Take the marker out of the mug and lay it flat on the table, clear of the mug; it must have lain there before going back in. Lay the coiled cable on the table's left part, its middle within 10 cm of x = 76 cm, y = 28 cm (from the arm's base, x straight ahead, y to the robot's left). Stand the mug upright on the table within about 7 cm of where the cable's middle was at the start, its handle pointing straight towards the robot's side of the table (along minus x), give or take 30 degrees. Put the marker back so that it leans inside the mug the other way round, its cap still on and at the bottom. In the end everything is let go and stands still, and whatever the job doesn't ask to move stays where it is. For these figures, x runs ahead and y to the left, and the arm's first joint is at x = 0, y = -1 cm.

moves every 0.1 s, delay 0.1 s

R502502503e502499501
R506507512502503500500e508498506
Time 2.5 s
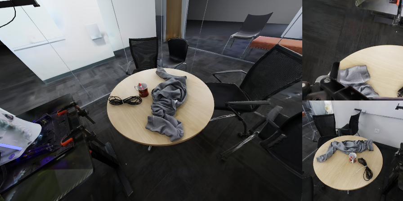C547 R442491318500593463422523559089e341428280

R512516526504507499500e518496512
R520526544507511499500e530495521
R528537561509516499500e543495530
R534547576511521500500e555496540
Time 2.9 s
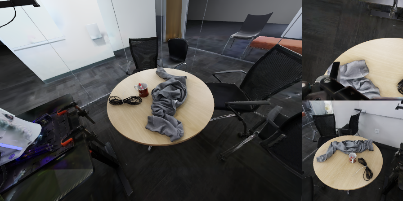C547 R445496324499595467426522564089e345427282

R538558588512526500500e565500548
R540568596513530502500e573506555
R541578600512535503500e577514560
R540587602512539504500e580523564
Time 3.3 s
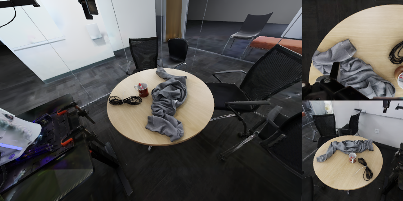C547 R455517352492598484449510585089e362428295

R531563573507529504500e560520548
R529569572507532505500e559527549
R528576574507537505500e558535550
R528591580508544506500e560545554
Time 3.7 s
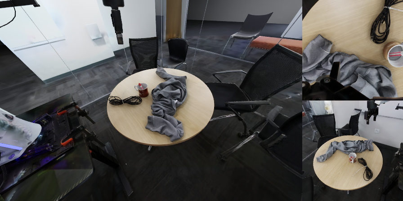C547 R462537372486599495475501597089e379433308

R526607578506548507500e562555558
R520582556503535506500e546545544
R518584549501535506500e543550542
R516583546501537507500e538553539
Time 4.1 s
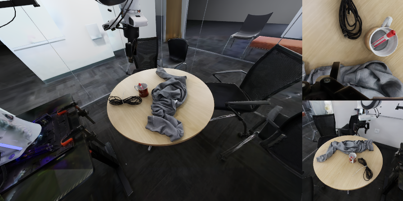C547 R467565390481598509517495598089e394445322

R514589545501541507500e535558539
R511594539500541507500e533562537
R509592531499538506500e528561534
R507580523499533505500e522555528
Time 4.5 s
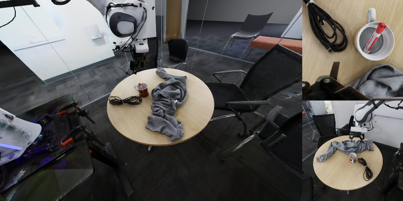C547 R470590401480596517553496585089e403459331

R505562518499526504500e516545521
R505540513499519503500e510531514
R505519511500511502500e505518508
R504506509501507501500
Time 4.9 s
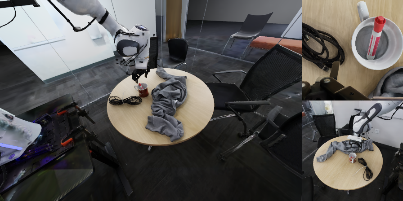C547 R470610404481596520572500569089e408471337

R503499508501504501500
R502498506501503501500
R500500504
R499501503
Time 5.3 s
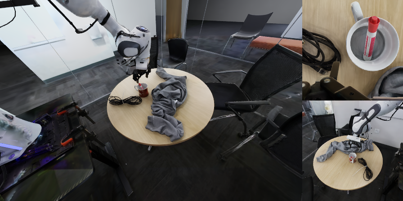C547 R472610405481596522574499567089e409473338

R498502502
R499502502
R499501501
hold
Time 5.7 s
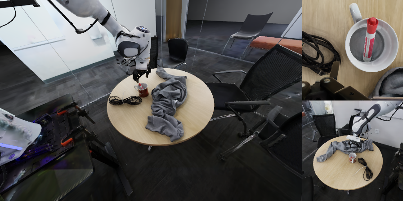C547 R472610406481596522575499566089e409473338

hold
hold
hold
R498506502499500500460
R497512504499500500460
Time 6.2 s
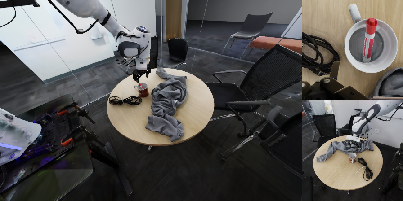C547 R472610406481596523575499566088e409474338

R494525509499500500460
R493536513500500500460
R495533512500501500467
R498534513500501499477
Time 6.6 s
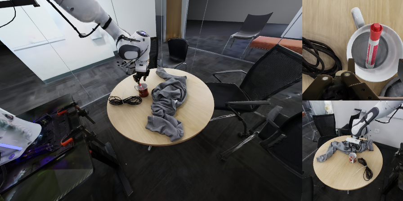C547 R469616408479595521575502566052e409478340

R500534513501501498487
R500535513501501497500
R500537513501501497500
R500534511
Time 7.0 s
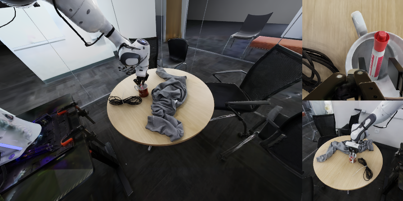C547 R466626411479595521575502566033e410485343

R501529510
R503519508
R505510506
R505503505
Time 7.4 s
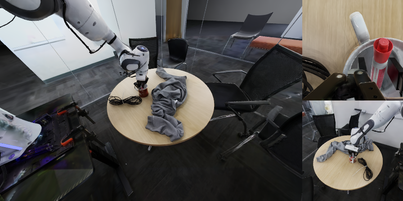C547 R465634413479596521575502566033e411492345

R505500504
R504500503
R502500502
R501501500
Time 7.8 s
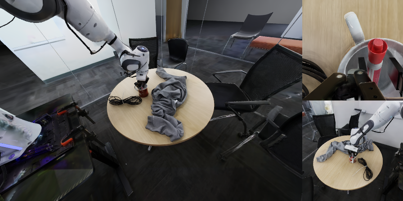C547 R466634414481596521576501565033e411493345

hold
R500501498500500500467
R499501498500500500467
R499500499500500501470
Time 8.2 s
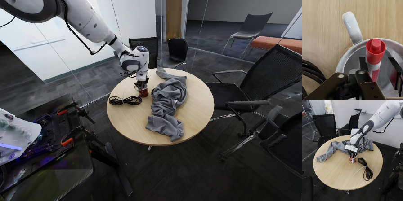C547 R467635414481596522576500565020e411493345

R499499499500500501480
R499499499500500501484
R499499499500500501484
R499499499500500501484
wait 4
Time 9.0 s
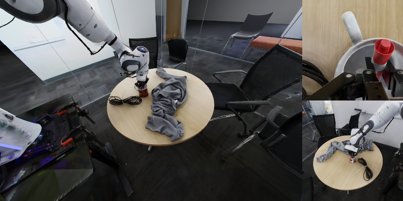C547 R467635414481596522576500565017e411493345

R497493501
R495487503
R491473508
R488460511
R486445510497500498490
R485435506494499496490
R485437496491499495490
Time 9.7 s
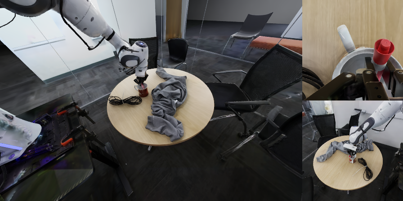C547 R466626419482595524576499564017e409488345

R485444487489499493490
R484464468487499491490
R482482453485500490490
R483494451486500490490
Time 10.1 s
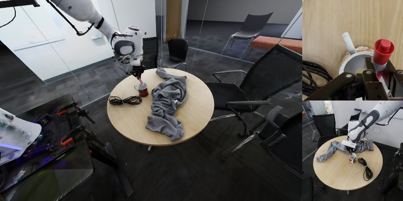C547 R462612417488598514576500565017e400475347

R484503450487500489490
R485507451489500488490
R485509450489499488490
R488504461491499490490
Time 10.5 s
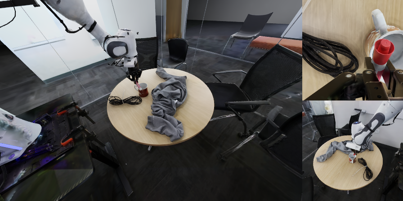C547 R458615405495600503577502564017e395471349

R489503461491499490490
R490503461491499489490
R489505457491499488490
R490502466493499490490
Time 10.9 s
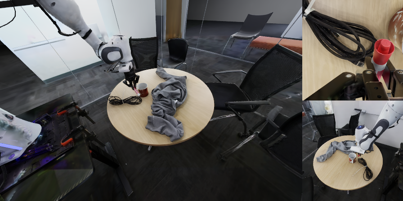C547 R454621392503600492577502564017e389470352

R489503466493498490490
R491505465492498489490
R491508460491498488490
R494507469492498490490
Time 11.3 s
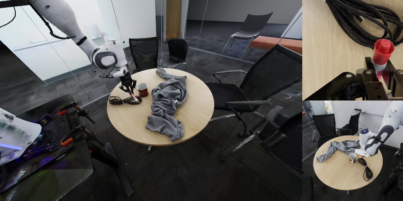C547 R450624381510598484578502563017e383470355

R494511469492498490490
R495513469492498489490
R495516465491497488490
R498512472492497489490
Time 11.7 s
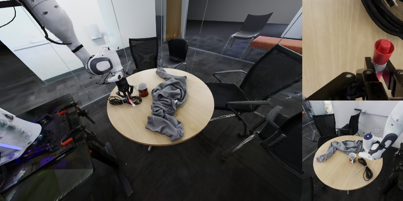C547 R446629371515596476578503562017e377473359

R498516474492497489490
R499518474492497488490
R499521474491496488490
R501517479493496489490
